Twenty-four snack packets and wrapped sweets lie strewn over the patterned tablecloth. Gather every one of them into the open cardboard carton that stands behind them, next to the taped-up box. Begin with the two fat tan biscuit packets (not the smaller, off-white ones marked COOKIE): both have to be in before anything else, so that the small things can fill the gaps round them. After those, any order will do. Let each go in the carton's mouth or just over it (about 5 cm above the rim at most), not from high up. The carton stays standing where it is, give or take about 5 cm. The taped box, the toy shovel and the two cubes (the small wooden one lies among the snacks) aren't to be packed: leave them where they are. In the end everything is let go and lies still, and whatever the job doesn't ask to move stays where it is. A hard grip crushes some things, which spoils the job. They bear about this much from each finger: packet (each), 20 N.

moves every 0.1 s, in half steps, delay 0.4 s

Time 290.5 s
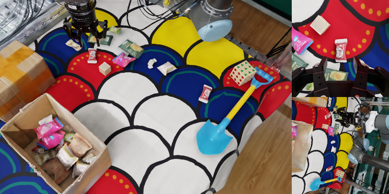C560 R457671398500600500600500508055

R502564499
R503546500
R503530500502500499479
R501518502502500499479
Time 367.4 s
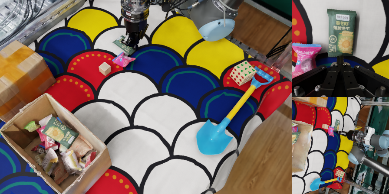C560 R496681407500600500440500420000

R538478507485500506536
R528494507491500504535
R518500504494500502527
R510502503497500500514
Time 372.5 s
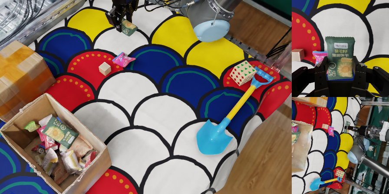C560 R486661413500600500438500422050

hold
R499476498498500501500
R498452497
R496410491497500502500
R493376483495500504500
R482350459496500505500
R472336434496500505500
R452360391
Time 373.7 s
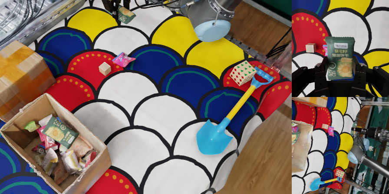C560 R482638405498600497438497422050

R410490296495500504500
R409498294495500504500
R409502294495500504500
R409502294495500504500
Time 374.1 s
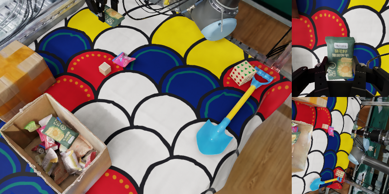C560 R474631387496600496438495422050

R409504294495500504500
R409504294495500504500
R409506294495500504500
R410520296495500504500
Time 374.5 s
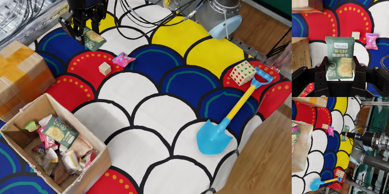C560 R463630362495600494438492422050

R411532297495500504500
R425556327495500504500
R436576356495500504500
R453576395
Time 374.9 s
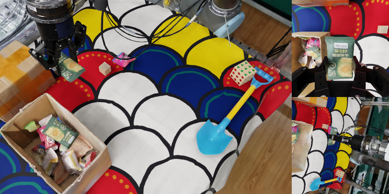C560 R452630338493599492438489422050

R467572428
R480556455498500501524
R488544474498500501524
R495530486498500501524
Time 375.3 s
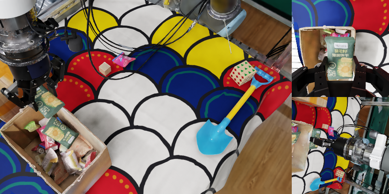C560 R443637318492599489438487423050

R498522494500500500524
R500516497500500500513
R500510497
R502508499
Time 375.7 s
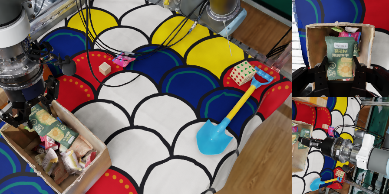C560 R440643312491599488438485423068

R502506499
R502506499
R500504500
hold
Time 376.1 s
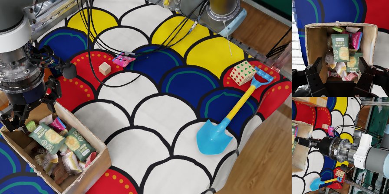C560 R440644312491599488438485423074

hold
hold
hold
hold
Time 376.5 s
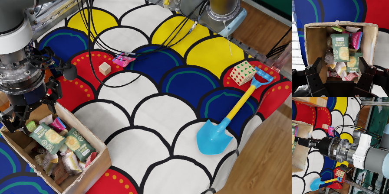C560 R440644312491599488438485423074

R503480508
R508460514
R521430539
R534404560500502500500
R557410602502504499500
R578426636
R595452666500504497500
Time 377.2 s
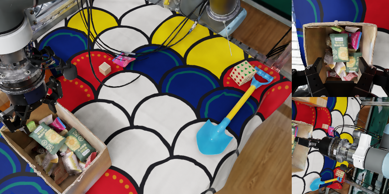C560 R441643313492599489438486423074

R604472682500504497500
R611484692500504497500
R612492693500504497500
R613496695500506497500
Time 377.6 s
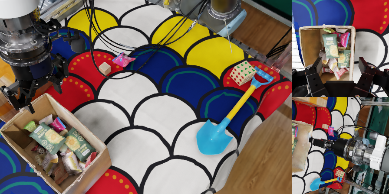C560 R449632329492599490437487424074

R614498696
R614502696
R617504697500504497500
R612534686
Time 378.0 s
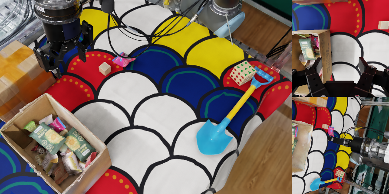C560 R461631349493599490435488425074

R606562678500506497500
R586612641500506497500
R565654606500506497500
R542668568
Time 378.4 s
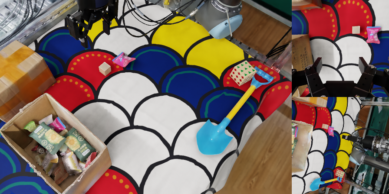C560 R474631373494599490434489426074

R528672544500504497500
R517646527
R512620516
R507580510
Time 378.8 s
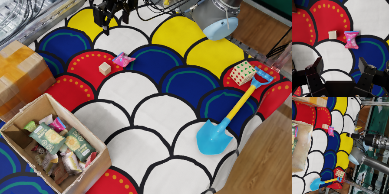C560 R484647390495599491432490428074

R504548505
R501526502
R501512502
R500506500
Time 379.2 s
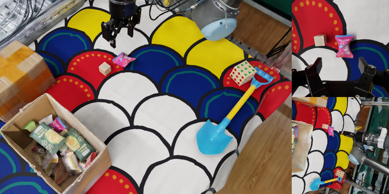C560 R486663393496600491431491428074

hold
hold
hold
hold
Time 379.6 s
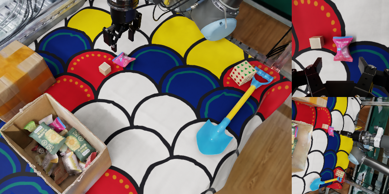C560 R486665393496600491431491428074

hold
R500514500503502498500
R500532500506502498500
R501558502511502495500
R501580502512500493500
R501590502514500492500
R501594502514500492500
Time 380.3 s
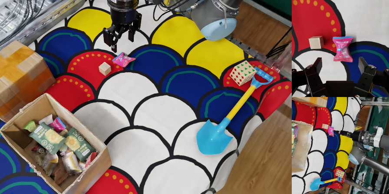C560 R486666393496600492431491428074

R501586502511500495500
R501576502508500497500
R501556502
R501540502
